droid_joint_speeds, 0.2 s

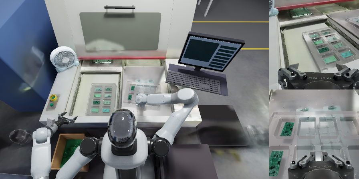R joints -123 -54 80 116 151 9 59, 531 -135 54, 59 -9 -80, -13 -99 2, 17. L joints 138 -50 -112 -122 -58 29 44, 297 457 148, 76 -28 -59, -36 -93 -3, 101. Camera -192 -49 1239, 56 -1 -83, 0 -100 1

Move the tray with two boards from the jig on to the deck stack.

[0.16, 0.11, 0.19, -0.09, 0.30, -0.37, 0.06, 1.00, 0.00, 0.00, 0.00, 0.00, 0.00, 0.00, 0.00, 0.00]
